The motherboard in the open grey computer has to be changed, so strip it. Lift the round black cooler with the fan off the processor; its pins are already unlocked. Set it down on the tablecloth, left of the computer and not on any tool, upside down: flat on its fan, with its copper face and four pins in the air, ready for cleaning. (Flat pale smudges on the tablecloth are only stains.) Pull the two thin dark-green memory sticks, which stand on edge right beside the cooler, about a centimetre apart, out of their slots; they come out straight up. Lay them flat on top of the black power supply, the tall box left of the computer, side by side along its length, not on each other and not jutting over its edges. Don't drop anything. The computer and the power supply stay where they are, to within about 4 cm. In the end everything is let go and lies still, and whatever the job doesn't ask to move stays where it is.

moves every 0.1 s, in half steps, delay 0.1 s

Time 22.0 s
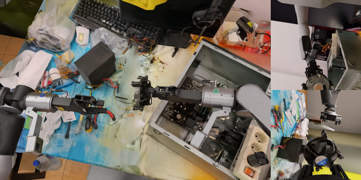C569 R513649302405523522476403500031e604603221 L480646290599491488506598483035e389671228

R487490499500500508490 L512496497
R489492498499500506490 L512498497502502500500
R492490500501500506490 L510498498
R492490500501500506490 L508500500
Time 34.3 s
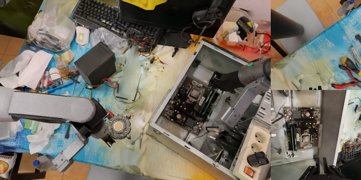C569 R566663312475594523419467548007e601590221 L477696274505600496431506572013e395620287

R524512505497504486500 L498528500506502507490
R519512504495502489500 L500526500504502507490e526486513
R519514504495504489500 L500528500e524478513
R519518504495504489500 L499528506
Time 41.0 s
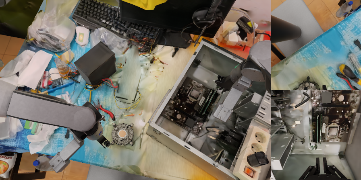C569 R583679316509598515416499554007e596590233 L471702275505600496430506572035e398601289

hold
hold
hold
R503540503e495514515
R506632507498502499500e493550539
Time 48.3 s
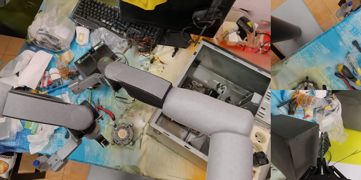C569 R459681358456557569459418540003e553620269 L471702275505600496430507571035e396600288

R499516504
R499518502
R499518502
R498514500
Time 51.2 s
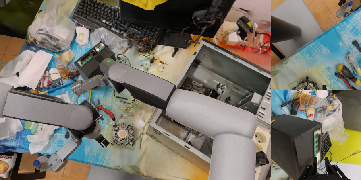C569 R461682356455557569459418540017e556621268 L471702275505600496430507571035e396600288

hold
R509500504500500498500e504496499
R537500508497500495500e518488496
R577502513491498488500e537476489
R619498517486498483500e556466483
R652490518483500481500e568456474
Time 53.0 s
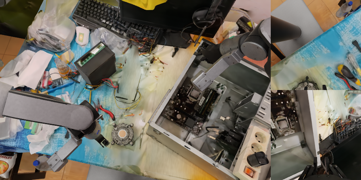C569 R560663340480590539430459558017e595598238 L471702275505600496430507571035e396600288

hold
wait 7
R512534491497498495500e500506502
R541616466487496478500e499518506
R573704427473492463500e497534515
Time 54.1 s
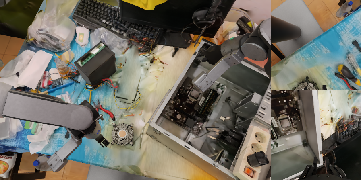C569 R563667339484591538428463559017e595599239 L471702275505600496430507571035e396600288

R587744389463486457500e494544520
R579716379465482463500e494542518
R550642406474486475500e494528512
R518560455488494491500e497512505
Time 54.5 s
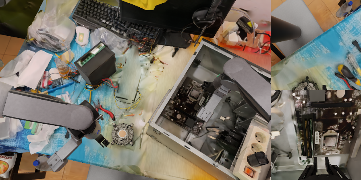C569 R580709320507598517417496555017e594606241 L471702275505600496430507571035e396600288

R500512492
hold
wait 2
R498508500
R498514500
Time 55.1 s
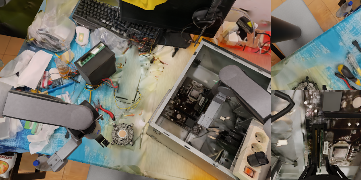C569 R581713317509599514416500554017e594607242 L471702275505600496430507571035e396600288

R500514498
R500514498
R500514500
R500514498
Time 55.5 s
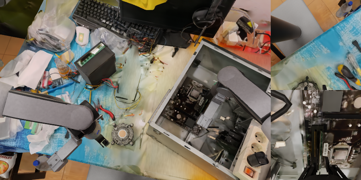C569 R581715317509599514416500554017e593608243 L471702275505600496430507571035e396600288

R501514498
R501514498
R500512498
R500508500
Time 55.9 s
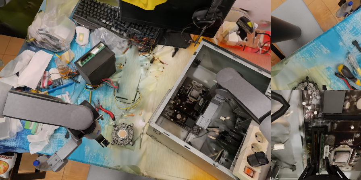C569 R581718317509599514416500554017e593609243 L471702275505600496430507571035e396600288

R500506500
hold
R500502498500500500484
R500502498500500500484
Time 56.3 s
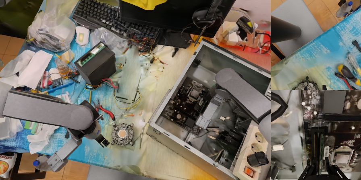C569 R581718317509599514416500554013e593610243 L471702275505600496430507571035e396600288

R500502498500500500492
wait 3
R498496500
R498490500
R500480500
R498470500
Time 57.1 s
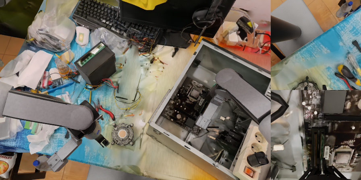C569 R581718317509598515416500554003e593609243 L471702275505600496430507571035e396600288

R500480500
R501490504
R503494503
R503494503
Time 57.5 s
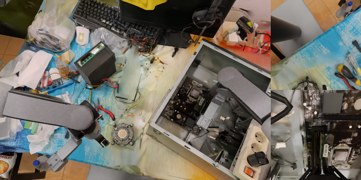C569 R581715317509599514416500554003e594608242 L471702275505600496430507571035e396600288

R503496503
R503496503
R502496501
R502496501
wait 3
R488474519505502505498e501494498
R457404563517510519498e503478493
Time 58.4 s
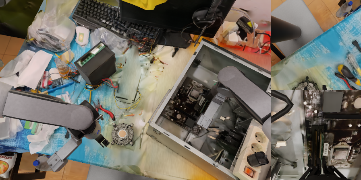C569 R581714317509599515416499554003e594607242 L471702275505600496430507571035e396600288

R426318606528518532498e505462486
R411260619534516541498e506454482
R417260595534510541498e506456480
R448328557525506527498e505468485
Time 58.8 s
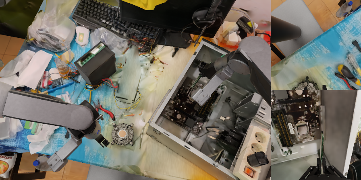C569 R565678335487594531426470560003e595601240 L471702275505600496430507571035e396600288

R483424523511502510498e502486491
R499484504
hold
hold
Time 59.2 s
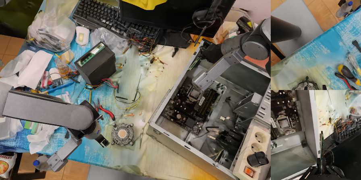C569 R561662340480590539430459558003e595598238 L471702275505600496430507571035e396600288

hold
R488504503e499502502
R459512516503502505498e491502514
R413522533507502511498e481506531
R374536540508500515498e468510547
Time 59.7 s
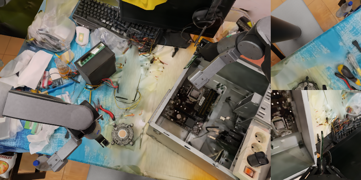C569 R556663343479588542432456559003e593598241 L471702275505600496430507571035e396600288

R342544543510500518498e458514557
R322550539513502520498e449518561
R310554532515502521498e439524564
R306556521515500521498e433530563
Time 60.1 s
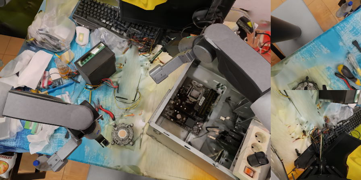C569 R524669354468580552442441555003e584601251 L471702275505600496430507571035e396600288

R306554506515500519498e426534560
R316546494517502519498e424536553
R331538482516500517498e428536544
R356532472515500513498e434534536
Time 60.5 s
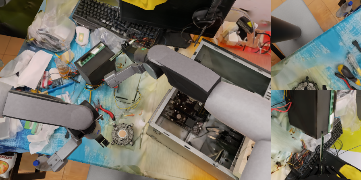C569 R488677357459566563453426548003e571607263 L471702275505600496430507571035e396600288

R382524470513500511498e442528526
R411518469510498508498e455522519
R448512479505498503498e472514511
R477508489e489506505
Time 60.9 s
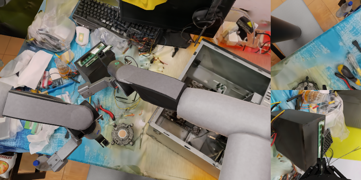C569 R467680353455557569459418541003e561612268 L471702275505600496430507571035e396600288

R493502497
hold
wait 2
R500506500
R500512500
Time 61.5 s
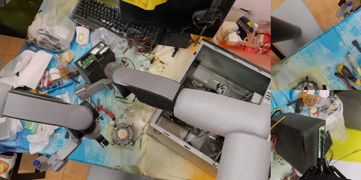C569 R465681352455557569459418541003e559612268 L471702275505600496430507571035e396600288

R500514500
R500516498
R500514498
R500514500
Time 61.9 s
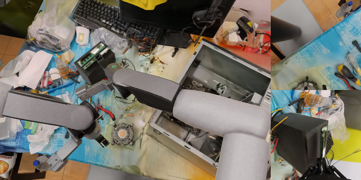C569 R465683352455557569459418541003e559614268 L471702275505600496430507571035e396600288

R500512500
R500512500
R500508498
R500504498
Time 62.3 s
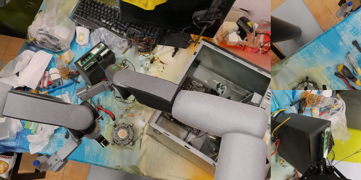C569 R465685352455557569459418541003e558615268 L471702275505600496430507571035e396600288

R500502498502500500514
R500502498502500500508
R500502498500500500505
hold
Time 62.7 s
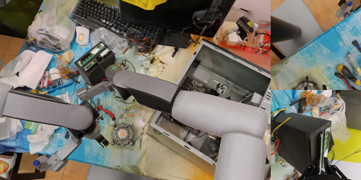C569 R465685352455556569459418540011e558615268 L471702275505600496430507571035e396600288

hold
hold
R503498495
R506496492
R509492494
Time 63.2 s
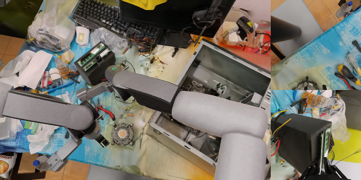C569 R465685351455556569459418540010e559615268 L471702275505600496430507571035e396600288

R512490497
R510482498500500500507
R510474498500500500507
R506478501502500500505
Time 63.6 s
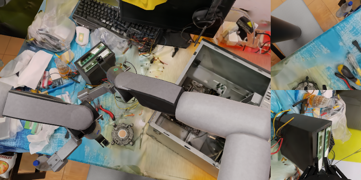C569 R466684350455557569459419541014e561614268 L471702275505600496430507571035e396600288

R503486503
R501494504
R503494503
R503494503
R501496504
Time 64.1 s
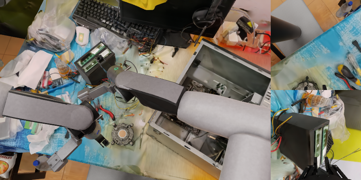C569 R467682350455557569459418540016e562612267 L471702275505600496430507571035e396600288

hold
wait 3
R530478505e522482491
R593428513e570444465
R643384516e602416437
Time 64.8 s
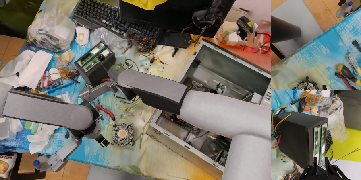C569 R471678350454557568458418540016e565610265 L471702275505600496430507571035e396600288

R624390512e586428439
R559442505e539466466
R514488497
R501504496
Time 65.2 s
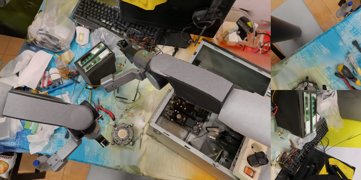C569 R489662352455556570459418540016e578599257 L471702275505600496430507571035e396600288

R501504498
R501504498
R501504498
hold
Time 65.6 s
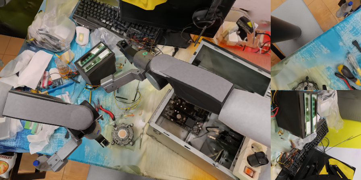C569 R489662352455556569459418540016e578599257 L471702275505600496430507571035e396600288

hold
hold
hold
hold
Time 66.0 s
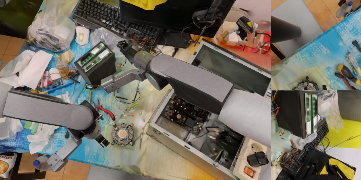C569 R489662351455556569459418540016e578599257 L471702275505600496430507571035e396600288

hold
hold
hold
hold
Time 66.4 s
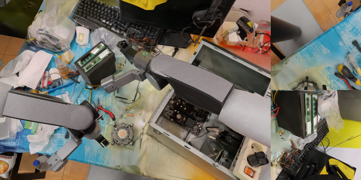C569 R489663351455556569459418540016e578599257 L471702275505600496430507571035e396600288

done
